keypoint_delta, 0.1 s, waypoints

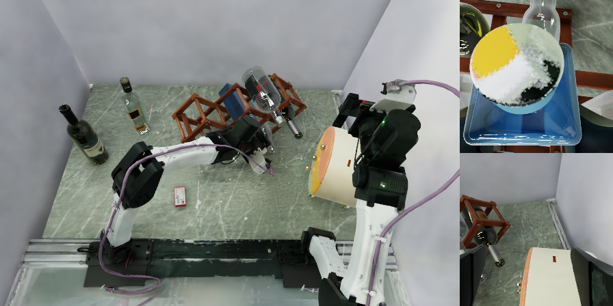R 353 525 454, 22 11 97, 98 1 -22, 87. L 112 802 578, 54 63 56, -60 76 -26, 58. Camera 947, 3 85 52, 100 -4 0

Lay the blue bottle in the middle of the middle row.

R500498499500503501500504501 L499501502536462510486521486
